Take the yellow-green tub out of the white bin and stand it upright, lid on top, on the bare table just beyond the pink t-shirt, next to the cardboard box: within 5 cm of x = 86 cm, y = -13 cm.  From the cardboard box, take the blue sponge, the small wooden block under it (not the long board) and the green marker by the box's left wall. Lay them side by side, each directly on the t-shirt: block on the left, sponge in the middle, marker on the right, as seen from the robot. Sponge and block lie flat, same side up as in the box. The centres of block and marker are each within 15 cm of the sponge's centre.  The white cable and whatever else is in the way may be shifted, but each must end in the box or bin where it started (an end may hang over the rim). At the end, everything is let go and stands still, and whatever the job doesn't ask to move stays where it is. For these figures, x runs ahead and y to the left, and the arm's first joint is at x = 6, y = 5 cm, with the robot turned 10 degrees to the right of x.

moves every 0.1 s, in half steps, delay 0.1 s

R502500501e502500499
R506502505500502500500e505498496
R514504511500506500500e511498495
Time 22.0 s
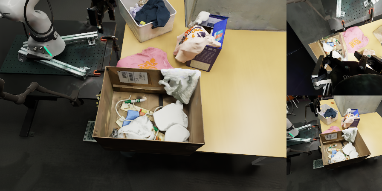C562 R466639398506598482537515592089e350560453

R524508518502512499500e520496490
R535512525502516499500e531494486
R547516532502520499500e543492483
R558518539500524500500e552492480
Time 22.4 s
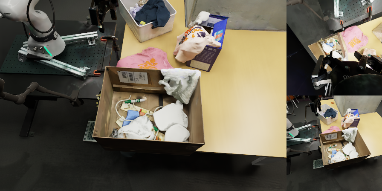C562 R467640401506598482542514590089e351560452

R566520545501526502500e565492479
R574522551501530502500e573492478
R577526556501534502500e580494480
R581530561499536502500e586496480
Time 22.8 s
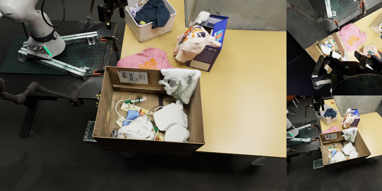C562 R475644408504598483553513584089e357559450

R583534569498538501500e592498485
R586538577496540501500e597502490
R585544583494542502500e601506495
R586548591492544502500e604510500
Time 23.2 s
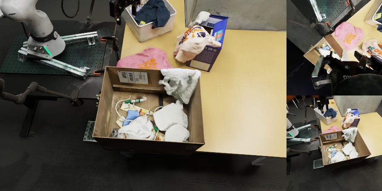C562 R485650420501599483568512572089e368558448

R584552598492546500500e608514505
R581556603492546500500e608518512
R576560609489546499500e608522518
R571564612489546499500e607528522
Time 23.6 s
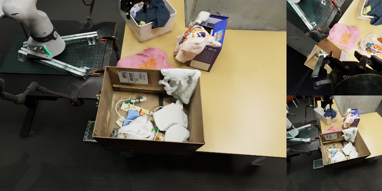C562 R495658437497598482583513555089e381560449

R565568618489546497500e605532531
R559572620487546498500e601536539
R553574620486546496500e597540546
R548574619484546496500e594544549
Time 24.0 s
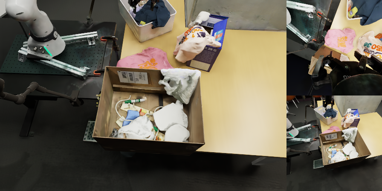C562 R502669456494598480593513535089e394563453

R541576617484546494500e587548553
R534576615484544494500e582550557
R526576613483542493500e574552559
R519574611483540493500e566552560
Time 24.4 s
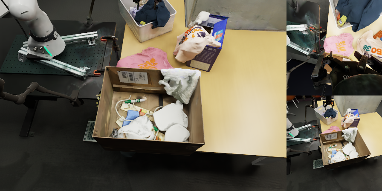C562 R505681476492597476599512512089e405569460

R513570607485538492500e558552560
R508568602485536492500e553552559
R505564593485534492500e546552557
R502560585485530492500e541550554
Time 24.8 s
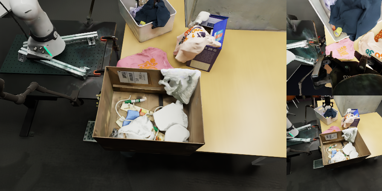C562 R505692493490596473599508493089e412575469

R500554575485528492500e534548550
R499548567488524493500e530544545
R498540557488522493500e524538539
R499530546490518495500e520534534
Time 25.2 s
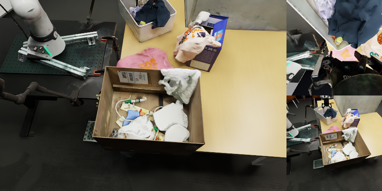C562 R503701505490595470598504480089e416581475

R502522533491514497500e516528526
R504512520493510498500e512520519
R505504509493506498500e510514512
R507498502494504500500
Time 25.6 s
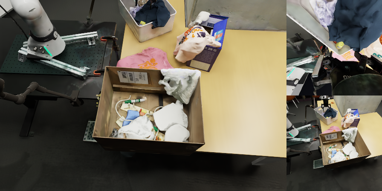C562 R502706511490594468596501473089e417584479

R506494500494502500500
R506494500
R504494499
R504498501
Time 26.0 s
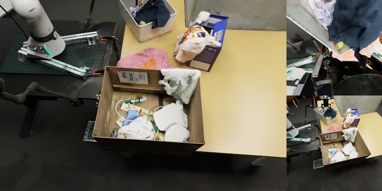C562 R502705510490594467596500472089e418584479

hold
hold
hold
hold
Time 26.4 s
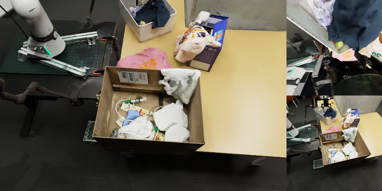C562 R503705511490593466596500472089e418585480

hold
hold
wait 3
R495522491500502500464
R493546483500504500464
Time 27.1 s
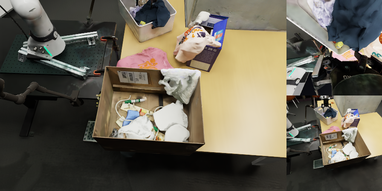C562 R503705511490593466596500472087e419586480

R492572473498506501467
R493590469500506500477
R497594468500506500486
R500572473
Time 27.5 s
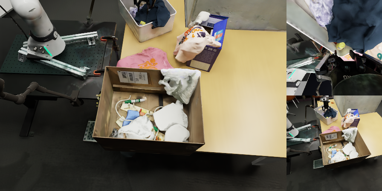C562 R501714508487593464595501470055e421588480

R501558477
R502546480
R501542483
R501538483e497506511
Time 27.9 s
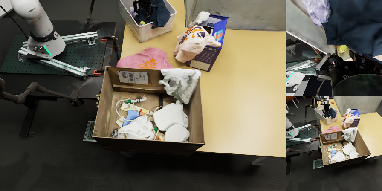C562 R500723505486592464595502468053e424592481

R501534483e496504514
R500530485
R496526493
R494524495506500498500
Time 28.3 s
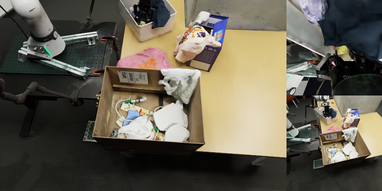C562 R500727503487592463595500468053e424593482

R496524495506500498500
R496524495506502498500
R496520495506502498500
R498516499506502498500
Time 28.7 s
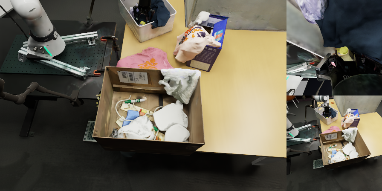C562 R500729502487592463595500468053e425594483

R498514501506502498500
R498512501506502498500
R499512502506502498500
R499512502506500498500
R498510501
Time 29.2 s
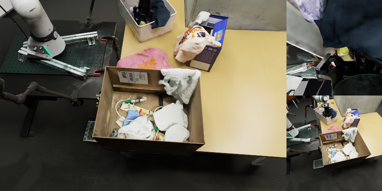C562 R500730502487592463595500468053e425594483

R498508501
R498504501
hold
hold
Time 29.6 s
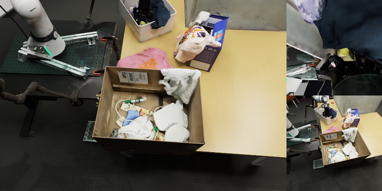C562 R500731502488593465595500467053e424594483

hold
hold
hold
R498498501500500500460
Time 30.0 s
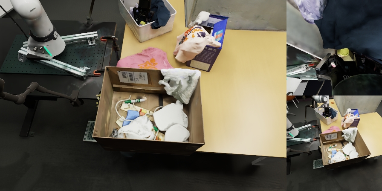C562 R500731502488593465595500468053e424594483

R498498501500502500460
R498498501500502500460
R499498498500500500460
R501498498500500500460
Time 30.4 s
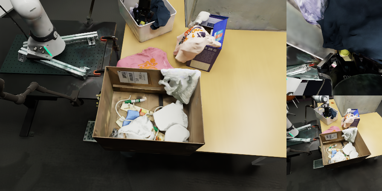C562 R500731502488593465595501468040e424594483

R501498498500500500460
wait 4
R504478505
R506458513
R511424516500498500490
R511392517501494502490
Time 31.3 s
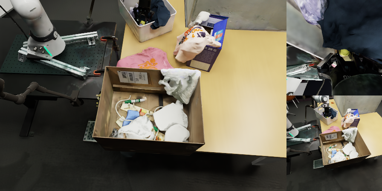C562 R500730502488593465595500468040e424593483

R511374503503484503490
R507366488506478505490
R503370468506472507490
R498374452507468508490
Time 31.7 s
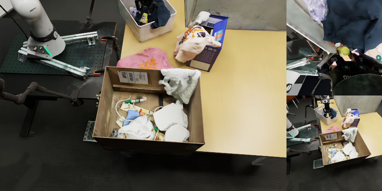C562 R504714503491594467597500476040e420587480

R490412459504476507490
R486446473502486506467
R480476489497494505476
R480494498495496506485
